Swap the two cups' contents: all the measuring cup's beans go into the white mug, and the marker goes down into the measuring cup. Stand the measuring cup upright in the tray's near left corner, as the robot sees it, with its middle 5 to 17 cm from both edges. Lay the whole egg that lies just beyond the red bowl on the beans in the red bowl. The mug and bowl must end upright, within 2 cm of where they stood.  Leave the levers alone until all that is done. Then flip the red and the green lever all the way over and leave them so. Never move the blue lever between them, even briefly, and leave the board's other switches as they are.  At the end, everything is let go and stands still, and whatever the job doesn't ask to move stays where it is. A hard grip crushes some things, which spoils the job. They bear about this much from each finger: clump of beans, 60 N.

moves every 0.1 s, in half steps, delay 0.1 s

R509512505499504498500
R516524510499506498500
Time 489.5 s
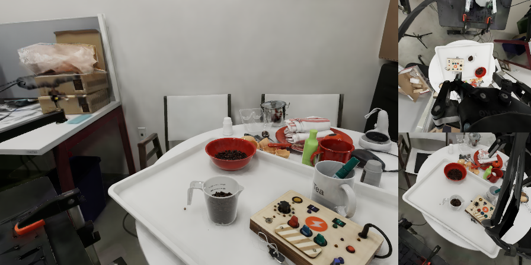C523 R515474322489598519435478573087e409398272

R532546523498512496495
R545564530498518495495
R550570537498520495495
R551574540498520495495
R553574544498522495495
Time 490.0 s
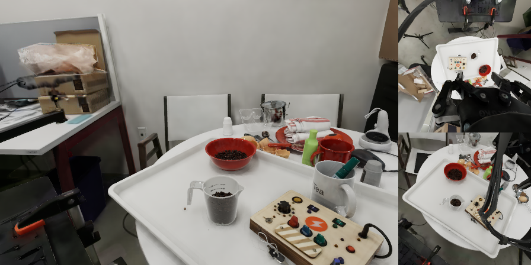C523 R522483325493598518440482578081e414397275

R555574543498522492500
R540554534499516494500
R540554534500516496500
R543556535500520496500
R551564540499522494500
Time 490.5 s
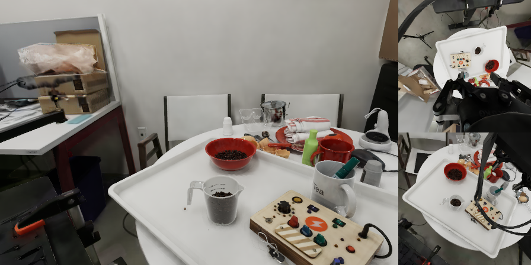C523 R530495331499599516448486584077e422397282

R539550533500518496500
R542556534500516496492
R547558536499518494492
R556564540498522492494
R544550535499518494500
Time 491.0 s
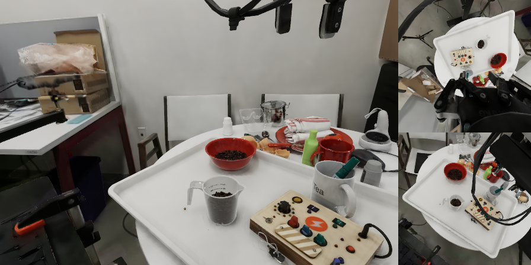C523 R537506336504599514456489589068e430398289

R547552536500518496496
R552554538500518496500
R560562541499520494500
R551548534499516494500
R552554538498518495500
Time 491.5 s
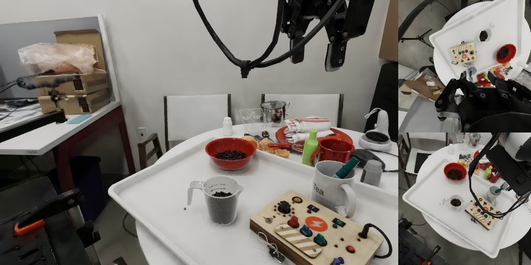C523 R544517341509599512465491593065e438401296

R556556540499520494500
R564564543499522494500
R552550536500516496500
R553556535498516495492
R557558538499518494492
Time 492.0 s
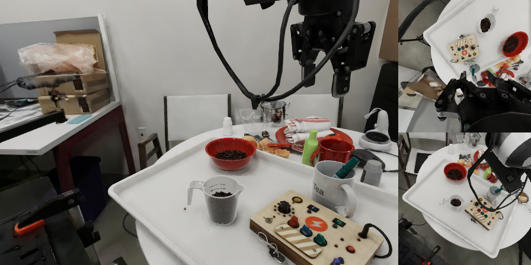C523 R552528346513599509474494596064e447406305

R564566543498522492493
R552552536499516494500
R554556537499516494500
R559560537499518494500
R565566541498522492500
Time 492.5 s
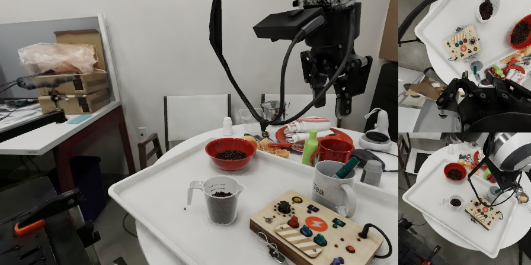C523 R559539351517598506483497598056e455413313

R553552535499518494500
R556558536499518494492
R560558534498518492492
R561556532498518492493
R555552530497516493500
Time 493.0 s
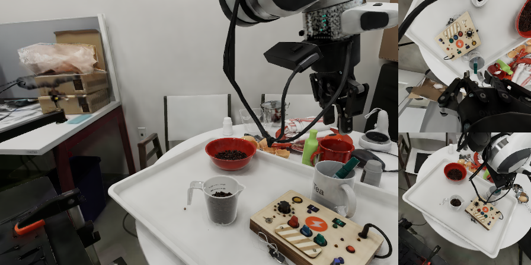C523 R567549356521598503493498600048e462422321

R550546528498514495500
R547538525499512494500
R540530521499512494500
R536524516499510494500
R531518514500508496500
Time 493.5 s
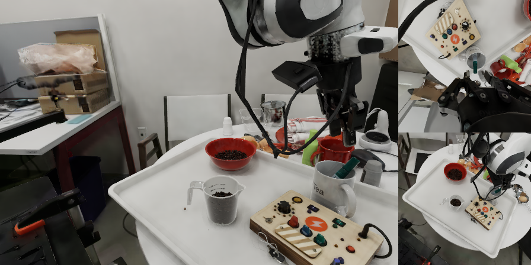C523 R573557360523597500500500600048e466430327

R526516514500508496500
R526514512500508496500
R524514513500508496500
R523514512500506496500
R520510511501506497500
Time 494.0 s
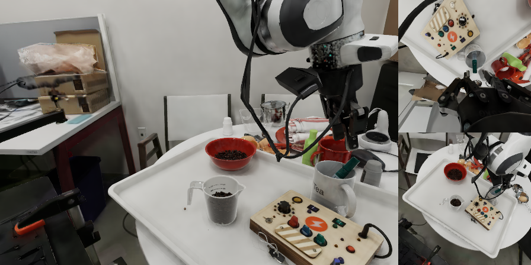C523 R575561361525597499503500600048e468434329

R517506508
R513502505
R511500504
R511500504
R508500503
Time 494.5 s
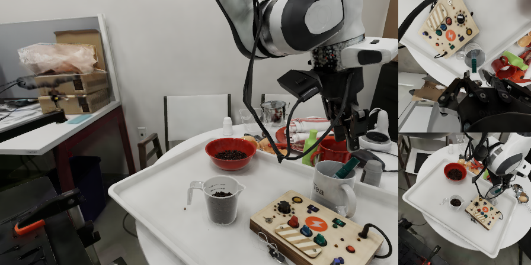C523 R577561362525597499504500600048e469436330

R503500503
hold
hold
hold
hold
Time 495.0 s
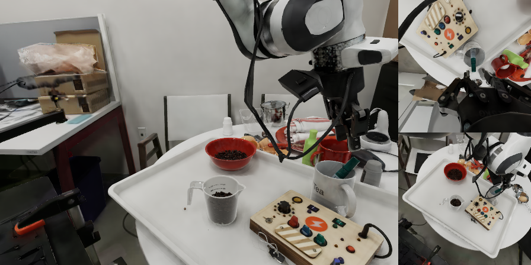C523 R578562363526597499505499600048e469437331

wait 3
R502516499
R504532498498504501500
R509550496
R514564498498504501500
R519562498
R523556498
R522540501
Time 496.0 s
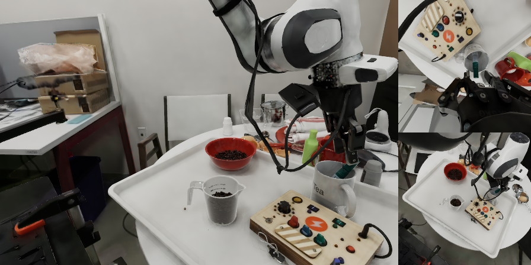C523 R578570362524597497507502600048e471442332

R521526503
R518514505
R513506505
R511502504
R509502505
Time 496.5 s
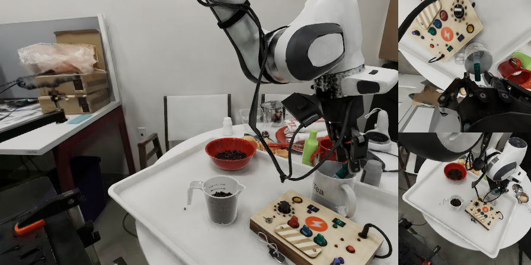C523 R579574361524597496508502600048e473446333

R508502503
R506502504
R505502502504502498460
R503502503504500498460
R501502502502500499460
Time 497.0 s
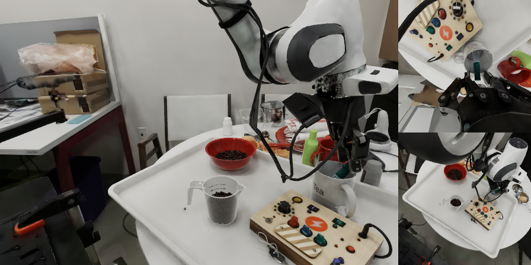C523 R580574362525597497508501600041e473447333

R501502502500500500464
R498500501500500500473
R500500500500500500480
R500500500500500500480
R500500500500500500480
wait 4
R500494500
R500490500
R500470500
R500448500
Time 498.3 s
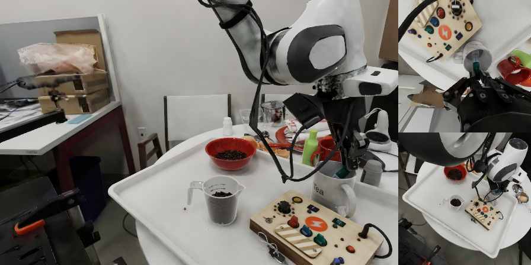C523 R581574362526597498508500600019e473446332

R497408499
R493372494
R485348491
R476336487495498504490
R447354489496500515490
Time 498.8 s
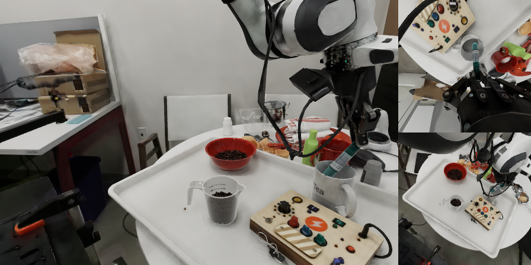C523 R585558364528596500509497600019e471440330

R421378490496500526490
R399438496499502536490
R392490499499502540490
R393526503500502539490
R396546508503504540490
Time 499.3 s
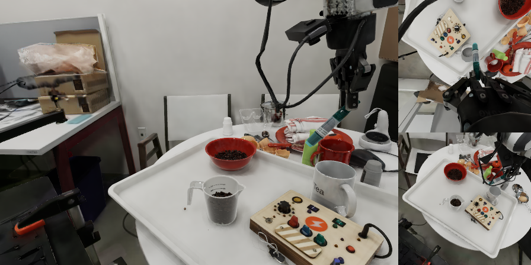C523 R575542366513599500510498599019e465429327

R401552510503504540490
R408550509505504540490
R411550512505504540490
R414550515506504541490
R418548518505502540490
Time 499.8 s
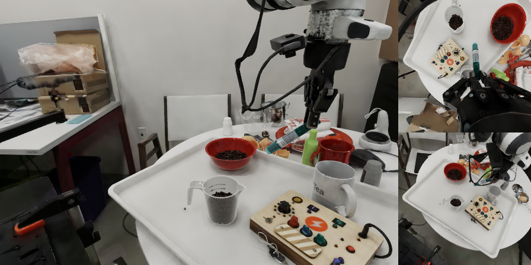C523 R557552370489599503515499599019e467431326

R421548519507502539490
R421548521507502539490
R423546520507502539490
R423546520508502541490
R421548521508502541490
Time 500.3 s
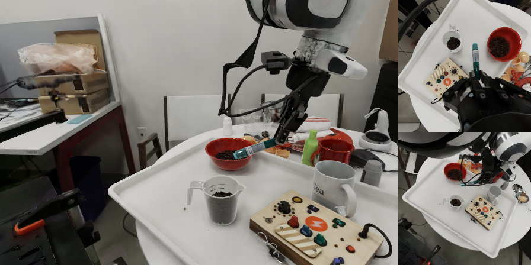C523 R542563374467594507518499598019e471437327

R423546520507502539490
R426550521507502539490
R426552521507502539490
R430552519506502537490
R441562516506502532490
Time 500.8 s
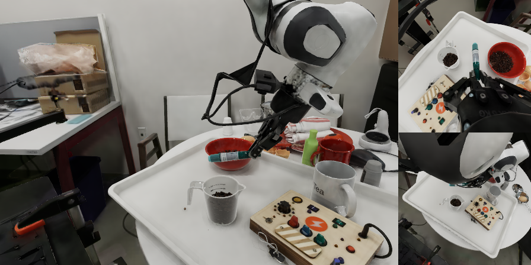C523 R527573378446583512522499598019e476446327

R453570513504500527490
R467562509503500521490
R480560505502498514490
R490552502502498510490
R495544502502498508490
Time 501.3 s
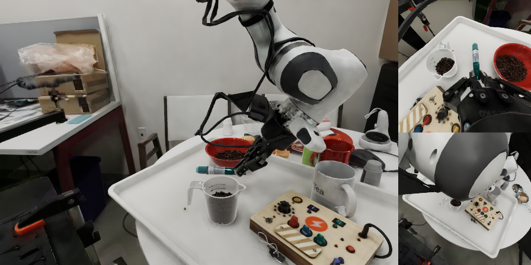C523 R520586380437576515523501597019e481457328

R496534502501498506490
R498528501
R497522499
R497516499
R495514498
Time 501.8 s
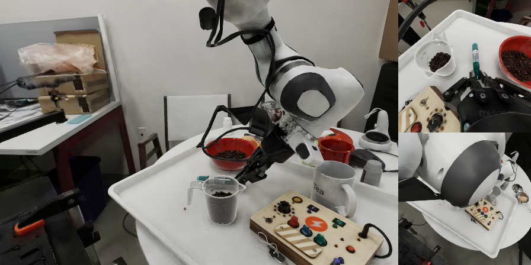C523 R520594380436575515523501597019e482465329

R495514498
R495514498
R495514498
R495508498
R497502499
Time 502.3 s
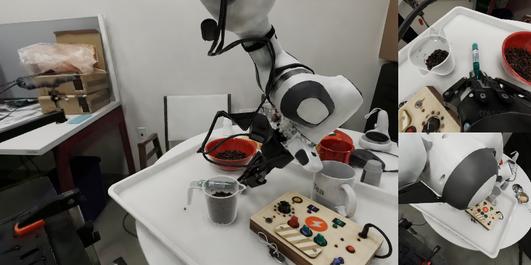C523 R520597380436575515523501597019e483468329

R497500497
R495500498
R494498496
R494498496
R494498496
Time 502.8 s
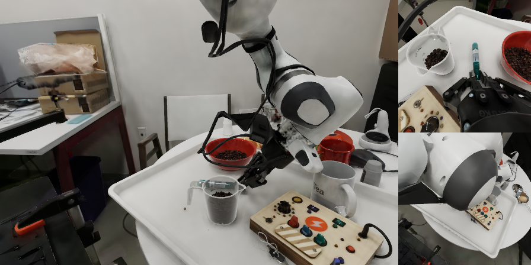C523 R520597380436575515523501597019e483468329

R496498495
R497498497
hold
hold
hold
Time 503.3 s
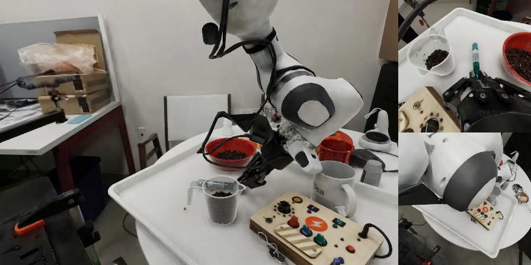C523 R519598380434574515522501597019e483469329

hold
R502498499500500500520
R502500499500500500520
R500500500500500500520
R500500500500500500513
hold
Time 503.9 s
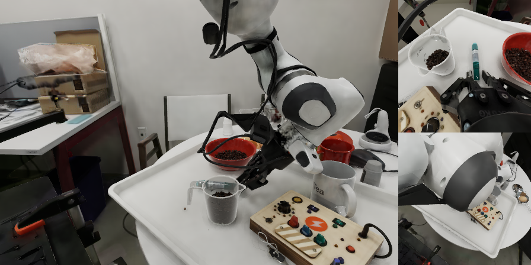C523 R520597380434574515523501597037e483469329

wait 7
R500488500
R500476500
R497442499499500498500
R497410497498500496500
R487390491496500486500
R475384483494500477500
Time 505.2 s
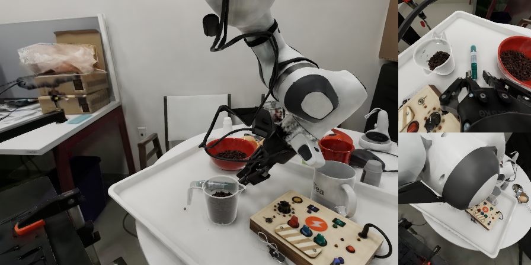C523 R521592381435574515522500598039e482464329

R461396472490500465500
R448410464487500458500
R437422454485500454505
R429430447484500450505
R425440438485500448506
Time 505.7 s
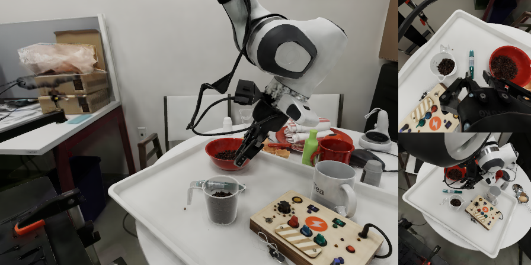C523 R520577381452587512522499598042e471441331

R423446434484500446500
R420454431484500446500
R417462430484498446500
R416472431487498447500
R415480435490496450500
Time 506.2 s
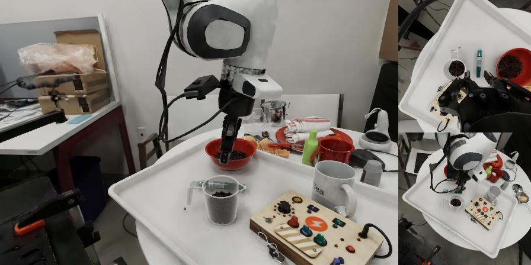C523 R511572373483599503522500598046e453422331

R432482448494498463500
R440486455494498468506
R451486461496498471506
R459486468497496475500
R457488473499496478500
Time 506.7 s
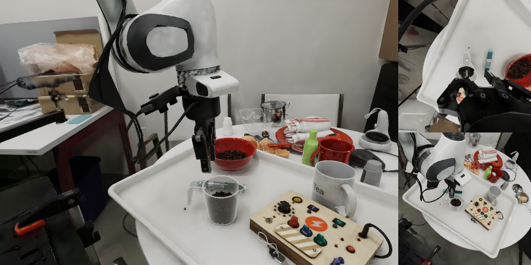C523 R502572365506600497521502598052e440416332

R461488478500496480500
R465488481501496482500
R467490485501496484500
R469492486500496487500
R469494486500496487500
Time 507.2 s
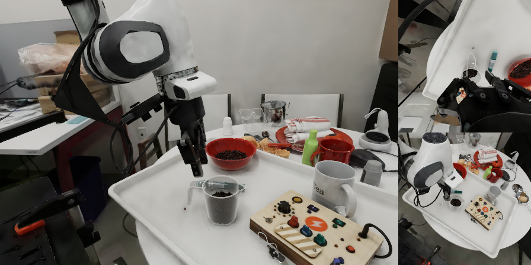C523 R498572362517598495520502598052e433415335

R471496485500496487500
R475498489501496488500
R479500492501498493500
R484500494502498495500
R489498496
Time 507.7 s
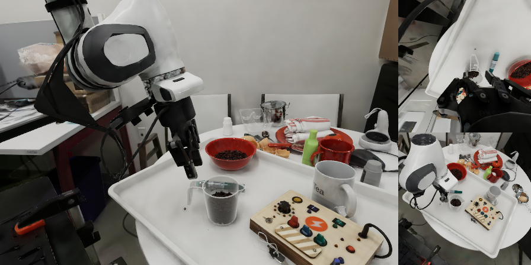C523 R495572360522597494520502598052e429416336

R489496496
R488496497
R486498498
R488496499
R492496502
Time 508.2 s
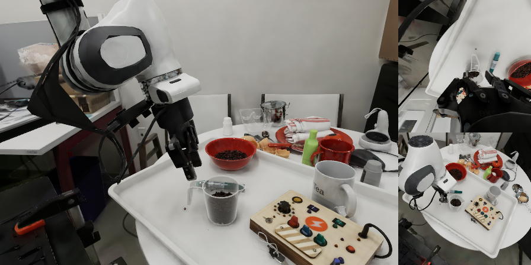C523 R495572360524597494519501598052e428416337

R496494502
R497494503
R499494503
hold
hold
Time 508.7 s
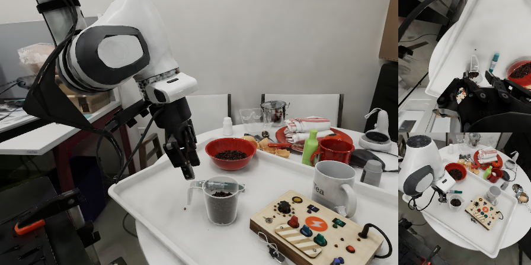C523 R494571360524597495519500598052e428415336

hold
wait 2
R499516498
R498530496
R496550495
R500566496
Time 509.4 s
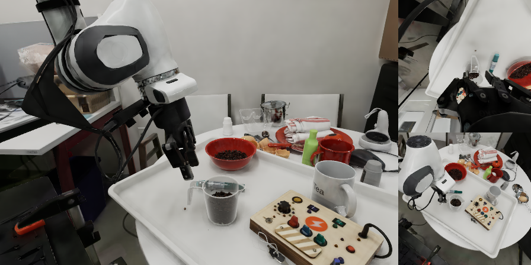C523 R493572360523597496519500598052e429415336

R505570496499502498500
R508570498
R511558506
R511546510
R511534510
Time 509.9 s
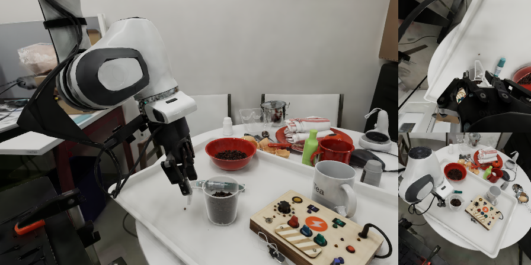C523 R492580358522597495519500598052e434420340

R509526511
R509522509
R509520509
R509518509
R508518507
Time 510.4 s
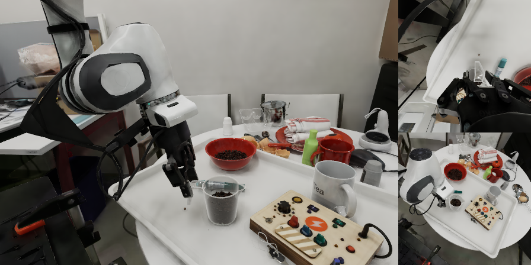C523 R492582358523597495519500598052e435422342

R507518506499502498460
R506514504499502498460
R503508503499500498460
R501502502500500500460
R498498501500500500469
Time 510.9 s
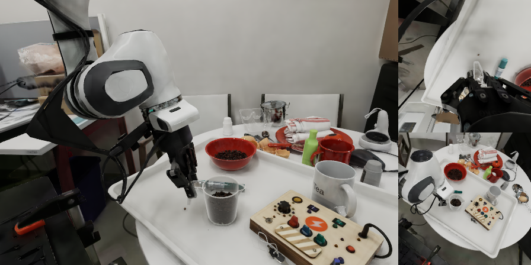C523 R493584359523597495520500598029e436425344

R497496499500500500472
R497496499500500500472
R497496499500500500472
R497496499
R497496499
R497496499
R497496499
R497484499
R497472499
R499438498
R498410496
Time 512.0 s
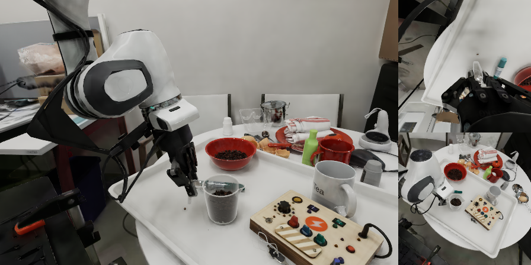C523 R494583360525597495521500598027e435424343

R506390495499486507490
R515384493499472512490
R525402488500460515490
R536422483499452516490
R544442480499448516490
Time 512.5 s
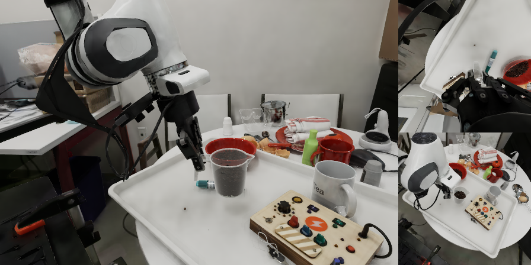C523 R499567361524597497508501600027e430414333

R549452482499448516490
R554456488496446515490
R560456497496444515490
R564458499495442513490
R566460500493442514490
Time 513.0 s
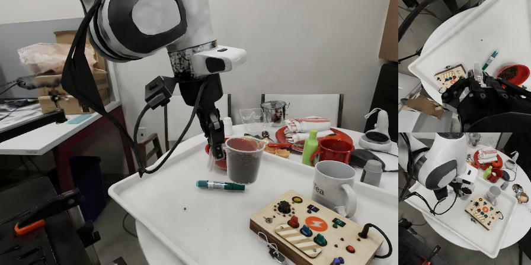C523 R508560358515599502476502597027e438408321

R567464498491442513490
R568466495489442514490
R568468495488442512490
R572472493488442512490
R573478491485442511490
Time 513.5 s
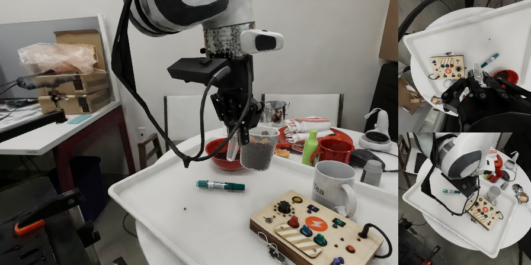C523 R519554359507600502444502583027e444408316

R575484490483442512490
R576488489481442511490
R579490490481444511490
R581492489480444509490
R583494488480444509490
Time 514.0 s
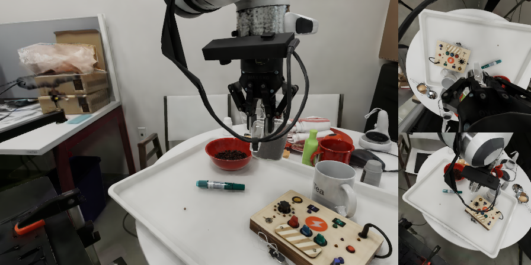C523 R530549358500600496418502558027e449411316

R582494487477444508490
R584494486477444506490
R584494486476444505490
R584494486476444505490
R583494484475446503490
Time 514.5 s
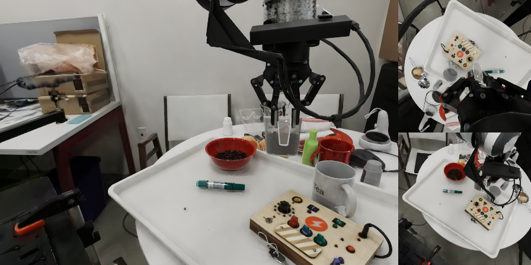C523 R542546358499599486403503526027e455416319

R585494483476446500490
R585494483475446498490
R585494483473446499490
R585494483472446497490
R585494483474446496490
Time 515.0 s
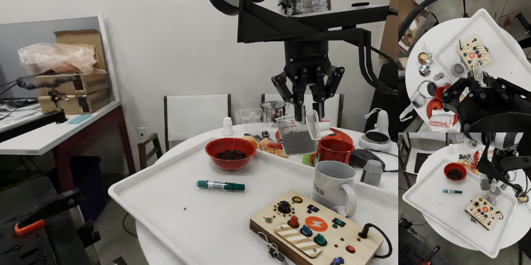C523 R554544357507597475401504491027e459421323

R585496483473446495490
R584498481473448495490
R587500482474448492490
R589500483476446491490
R590504485477446488490
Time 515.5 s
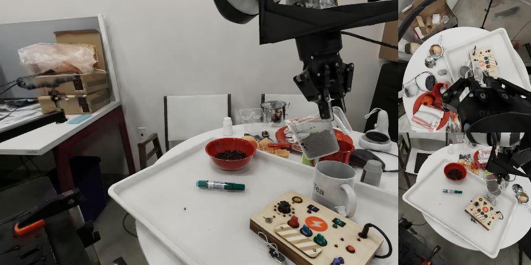C523 R565543356519592467409503458027e462425325

R592506484478446486490
R590508485478446486490
R590510485477446484490
R588514486479446483490
R586516487481446482490
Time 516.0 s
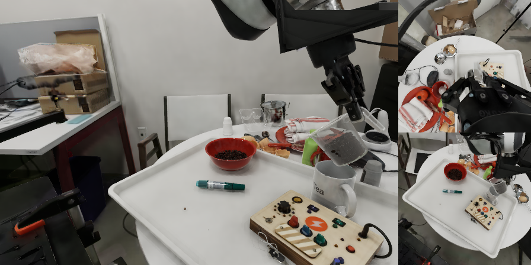C523 R578544356537587466429503430027e465429327

R567514489485460487490
R559514489488464488490
R553510491488466488490
R553510491490468487490
R546510490491474489490
